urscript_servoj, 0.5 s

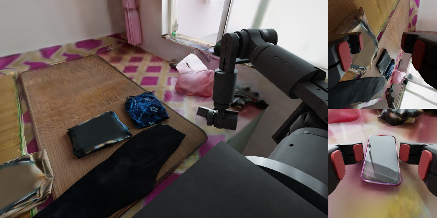R joints 5 61 85 104 34 -61 10, 486 -808 16, 29 -76 -59, -93 -37 0, 65. L joints -125 -46 84 -79 -82 81 -47, 741 484 242, 64 -58 -50, 37 -34 87, 106. Torso joints 423. Base. Head -40 40. Camera 120 -37 705, 59 -49 -64, -64 -77 0
servoj([0.0799, 1.0710, 1.4814, 1.8238, 0.5886, -1.0627, 0.1676]) # right
rq_move(99) # right
servoj([-2.1829, -0.7994, 1.4653, -1.3856, -1.4375, 1.4096, -0.8136]) # left
rq_move(0) # left
set_torso([0.423])
set_base([0.000, 0.000, 0.0000])
set_head([-0.6976, 0.7004])

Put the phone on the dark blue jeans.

servoj([0.3429, 1.0708, 1.4585, 1.9662, 0.6758, -1.0530, 0.0106]) # right
rq_move(126) # right
set_base([0.000, 0.000, 0.0004])
set_head([-0.6946, 0.6990])
